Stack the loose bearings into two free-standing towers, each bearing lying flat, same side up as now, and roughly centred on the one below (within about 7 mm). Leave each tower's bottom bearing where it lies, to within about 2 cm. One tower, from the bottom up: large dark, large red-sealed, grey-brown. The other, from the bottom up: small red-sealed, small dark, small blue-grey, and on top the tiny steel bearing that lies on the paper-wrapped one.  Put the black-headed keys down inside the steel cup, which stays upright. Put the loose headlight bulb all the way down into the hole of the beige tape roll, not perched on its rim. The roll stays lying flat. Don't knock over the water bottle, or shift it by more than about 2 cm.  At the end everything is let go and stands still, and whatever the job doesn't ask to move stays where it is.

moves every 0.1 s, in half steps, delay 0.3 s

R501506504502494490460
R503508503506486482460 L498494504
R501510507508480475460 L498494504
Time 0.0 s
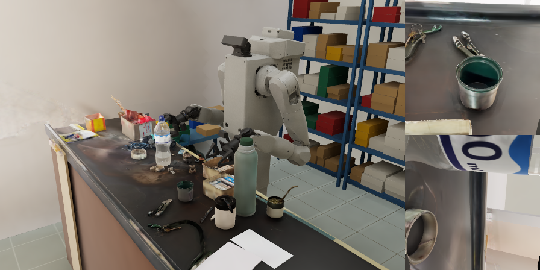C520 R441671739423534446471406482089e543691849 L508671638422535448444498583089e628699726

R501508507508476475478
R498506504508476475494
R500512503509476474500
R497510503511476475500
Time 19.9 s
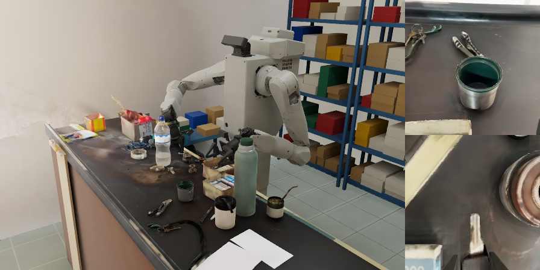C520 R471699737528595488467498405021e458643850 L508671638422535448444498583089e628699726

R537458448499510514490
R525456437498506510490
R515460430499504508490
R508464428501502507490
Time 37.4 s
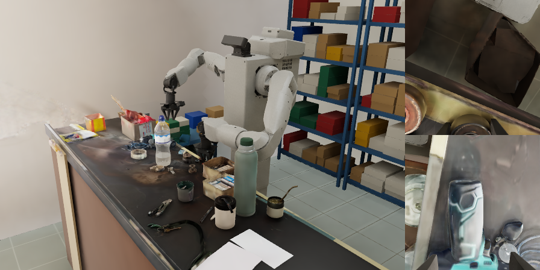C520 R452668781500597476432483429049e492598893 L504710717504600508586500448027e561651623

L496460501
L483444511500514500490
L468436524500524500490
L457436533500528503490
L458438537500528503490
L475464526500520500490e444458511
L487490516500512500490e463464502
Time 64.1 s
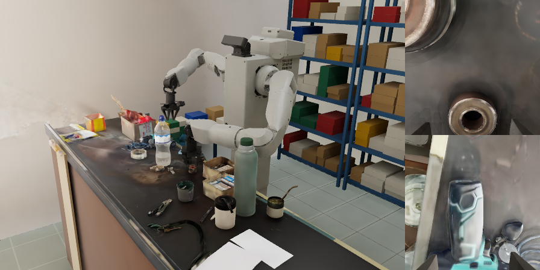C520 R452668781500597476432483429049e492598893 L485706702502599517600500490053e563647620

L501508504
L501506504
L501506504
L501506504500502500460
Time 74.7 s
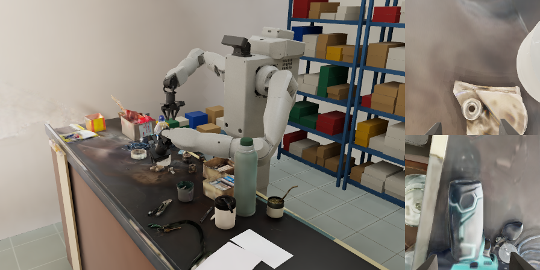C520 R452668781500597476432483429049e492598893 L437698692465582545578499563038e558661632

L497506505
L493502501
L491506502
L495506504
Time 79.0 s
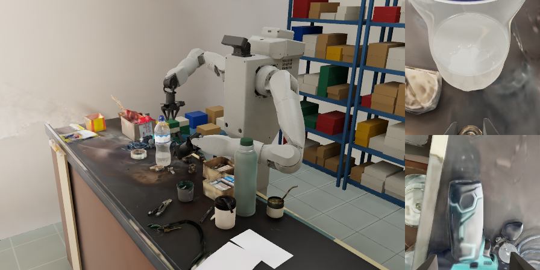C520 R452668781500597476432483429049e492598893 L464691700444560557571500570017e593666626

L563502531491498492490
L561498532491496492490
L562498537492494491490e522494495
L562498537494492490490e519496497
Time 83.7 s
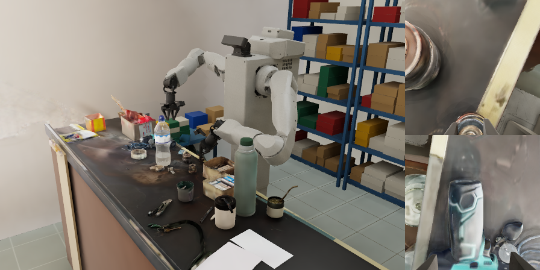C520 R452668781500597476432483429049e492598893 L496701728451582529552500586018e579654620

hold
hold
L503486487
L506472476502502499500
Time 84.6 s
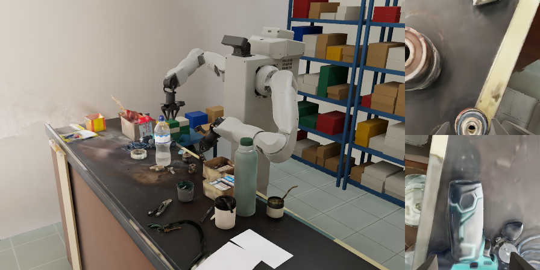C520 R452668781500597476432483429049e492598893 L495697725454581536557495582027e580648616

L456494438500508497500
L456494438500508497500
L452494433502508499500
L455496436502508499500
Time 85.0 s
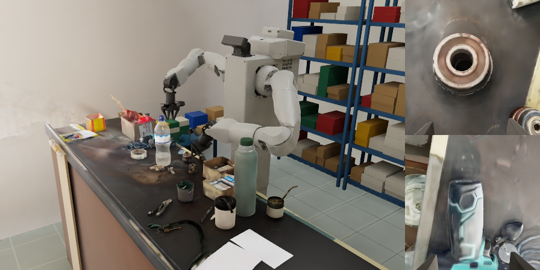C520 R452668781500597476432483429049e492598893 L487695714459581541562492578049e581639612

L455496436500506497500
L454496439500508497500
L454494442502508499500
L453494440502508499500e490492501
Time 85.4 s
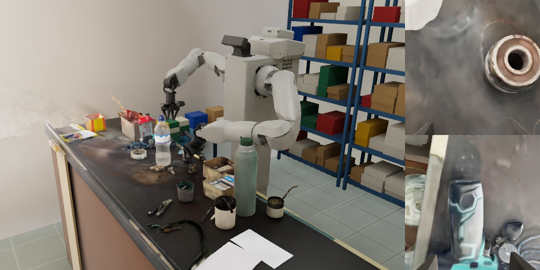C520 R452668781500597476432483429049e492598893 L478695703464582546567489573049e579632609

L457494445502508499500e488498502
L473502468
L484508477502504496500
L482502479502508496500
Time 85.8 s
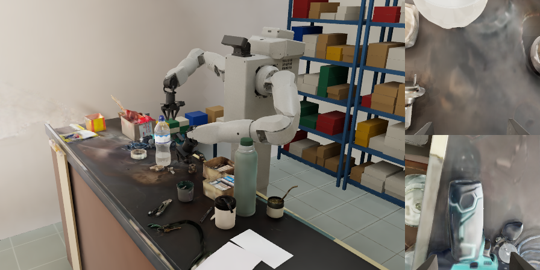C520 R452668781500597476432483429049e492598893 L468692690467581549572488569049e577628608

L477500472500506497500
L474492472e494508505
L480498483500502500500e495518507
L488512492502504499500
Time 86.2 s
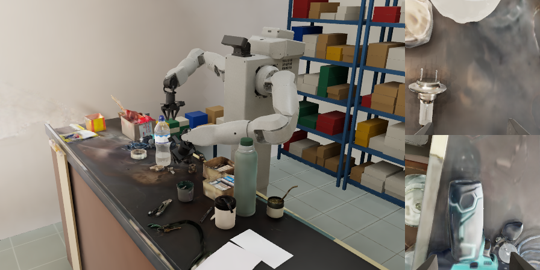C520 R452668781500597476432483429049e492598893 L466695686473581551574483565049e575628608

L497524500502504496500
L492516496
L489508493502502499500
L489508493
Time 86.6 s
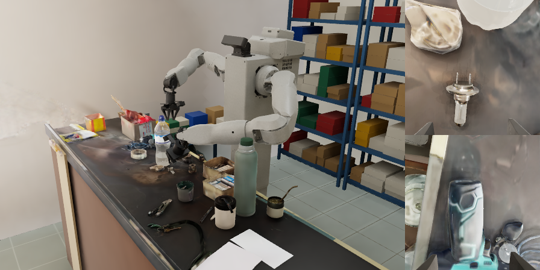C520 R452668781500597476432483429049e492598893 L462694683473581552575484564049e573628609

L489506493e492516506
L495504497e497514505
L500504503
L506510501
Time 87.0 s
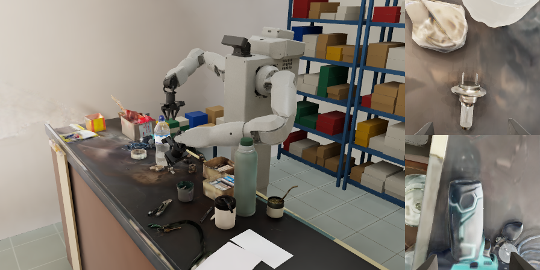C520 R452668781500597476432483429049e492598893 L460695682474581553576483563049e571629610

L503506500
L503504500
L503504500
L503504500
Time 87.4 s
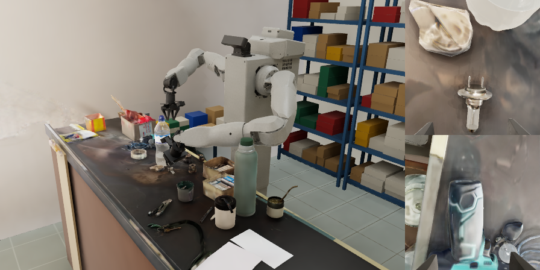C520 R452668781500597476432483429049e492598893 L459694682473580553576484563049e571630610

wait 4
L499508506
L497516513
L497524521
L495528525
L492528525
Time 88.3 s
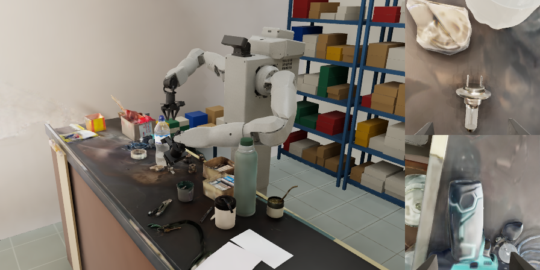C520 R452668781500597476432483429049e492598893 L460696683474580554576483562049e570631611

L491528523
L490526519e487528516
L491522518e490528516
L496518514
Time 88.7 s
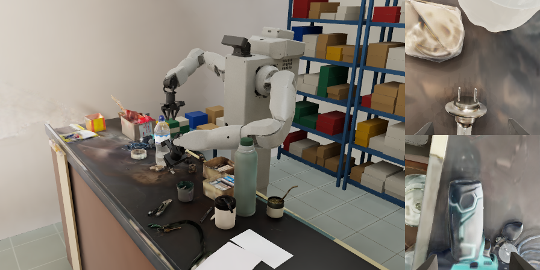C520 R452668781500597476432483429049e492598893 L459702687475581553576482563049e568635613

L496512511
L494506505
L494504502
L494502502
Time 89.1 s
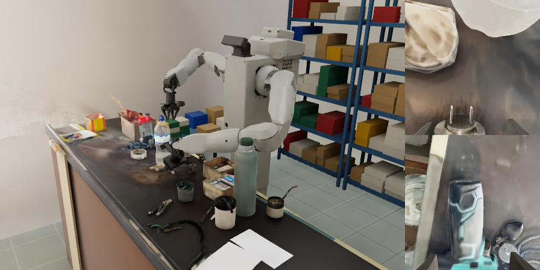C520 R452668781500597476432483429049e492598893 L459706690475580554576481562049e567638615

L496500501
L494498499498502501476
L494498499498502501476
L496498501500500500487
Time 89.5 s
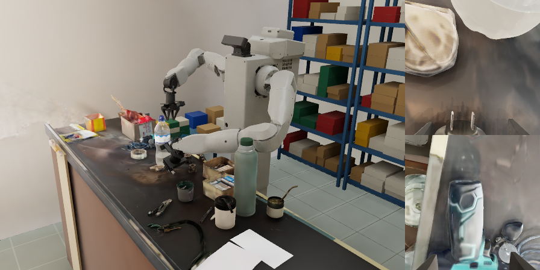C520 R452668781500597476432483429049e492598893 L458706691475580554576482562049e566639615

L497498500500500500494
L499498498500500500494
L499498498500500500494
L501482489500502500504
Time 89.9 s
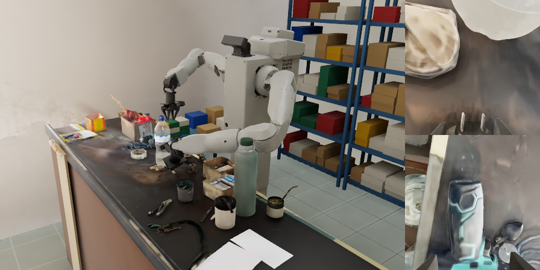C520 R452668781500597476432483429049e492598893 L458707691475581554576482562032e566639615

L503464479501504502500
L481456480506516501500
L456458485510526499500
L430468488510530499500e422490529
L425474513510536499500e406504547
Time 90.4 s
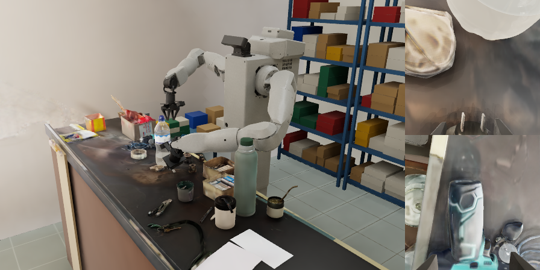C520 R452668781500597476432483429049e492598893 L459702690480579558580479557032e563637616

L432482531514538498500
L436492533513536497500
L435488534511536501500
L430484532512534505500e408516580
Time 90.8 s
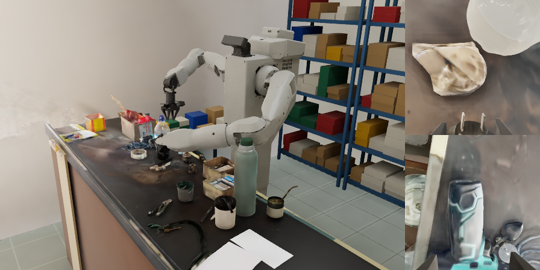C520 R452668781500597476432483429049e492598893 L445697688495574567590475535032e549634621

L431480542515532508500e413522586
L437488553518530509500
L449500561519528507500
L452500564521526509500
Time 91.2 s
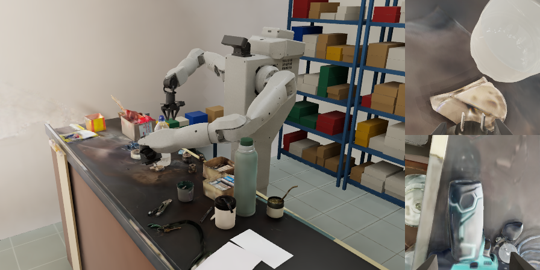C520 R452668781500597476432483429049e492598893 L432693693510568573596476510032e532635635

L453496568522522510500
L454490570522518510500
L458490572522510510500
L461492572521506509500
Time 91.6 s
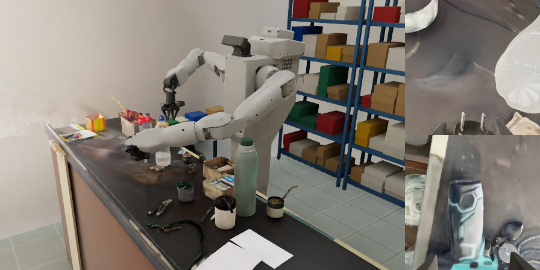C520 R452668781500597476432483429049e492598893 L423694703520559578598482489032e518638652

L471494571519500507500
L472496570518492506500
L478490576518486506500
L481492568515480506500
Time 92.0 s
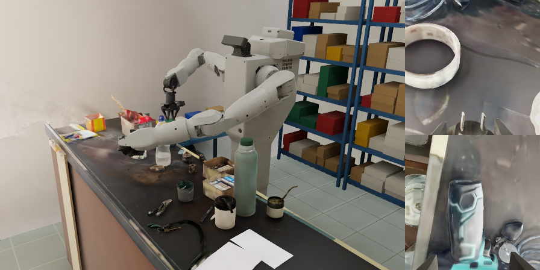C520 R452668781500597476432483429049e492598893 L415691716520549584598490482032e510640667

L494496536510486502500
L499498524507486502500
L494498524507478502500
L495496525507478502500e526514463
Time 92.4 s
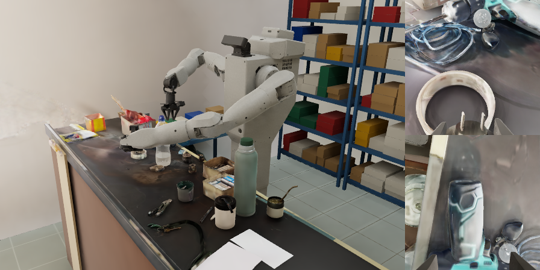C520 R452668781500597476432483429049e492598893 L411689731509541591600497492032e511644669

L503500519506488501500e516508476
L502506514503492500500
L496504514503490500500
L497504513503490500500
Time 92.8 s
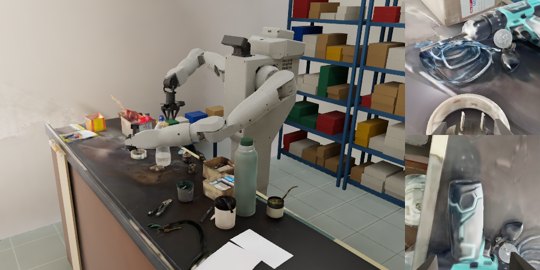C520 R452668781500597476432483429049e492598893 L410688736497537593600498504032e515647664

L502508512503492500500
L501508510503494500500
L499508508501492502500
L496506508501492502500
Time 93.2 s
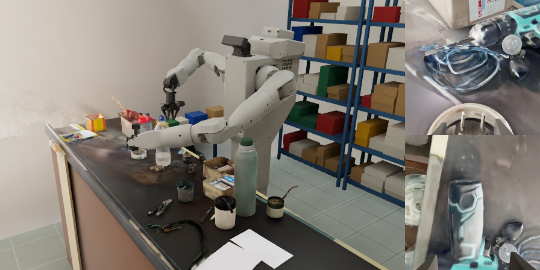C520 R452668781500597476432483429049e492598893 L408689740491535593599499510032e517648663

L501502504
hold
hold
L499502496
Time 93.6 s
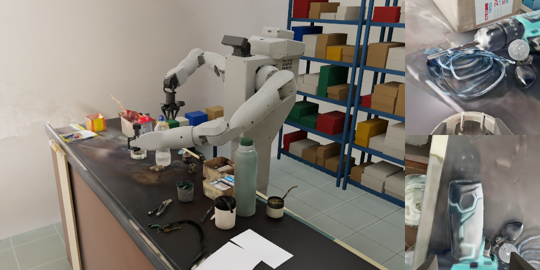C520 R452668781500597476432483429049e492598893 L408690742487534593599500514032e518650663

L499502496
hold
hold
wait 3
L498510507
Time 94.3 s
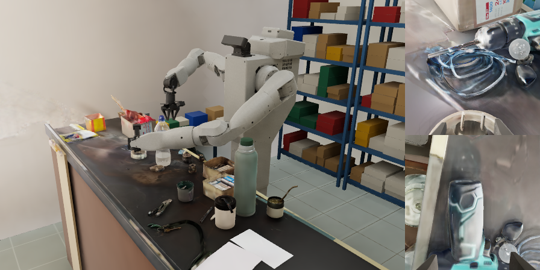C520 R452668781500597476432483429049e492598893 L408690741486534593599500514032e518650663

L496518514
L497526515
L498526517
L501524517
L503512513
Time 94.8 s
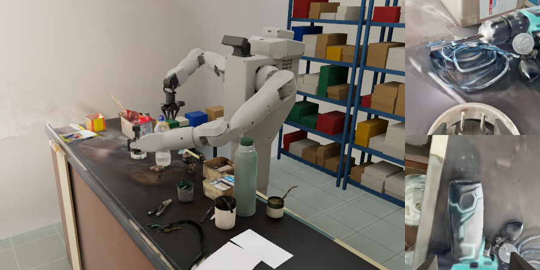C520 R452668781500597476432483429049e492598893 L407693740485535593599499517032e518651664

L502510509
L501512504
L501514504
L502512509
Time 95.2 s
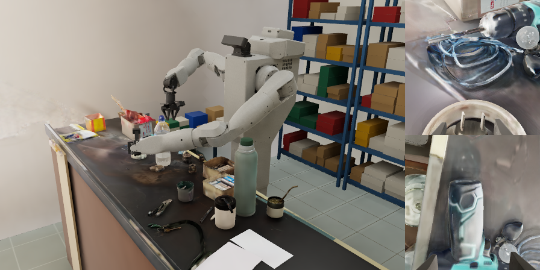C520 R452668781500597476432483429049e492598893 L407696742485534593599499516032e518653666

L503512510
L502512509
L502506509
L504502507
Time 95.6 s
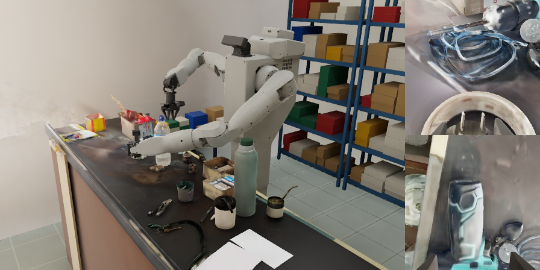C520 R452668781500597476432483429049e492598893 L407699741484534593599499517032e518653667

L504498507
L502498506
L502500506
L502498506
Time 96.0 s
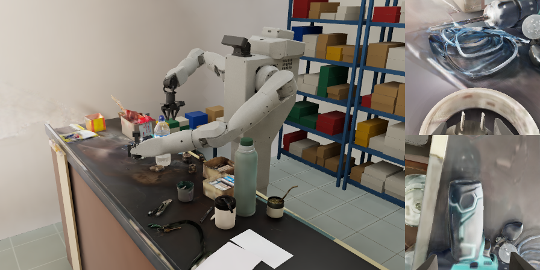C520 R452668781500597476432483429049e492598893 L407700742484534593599499517032e517654668

L502498506
L501498504
hold
hold
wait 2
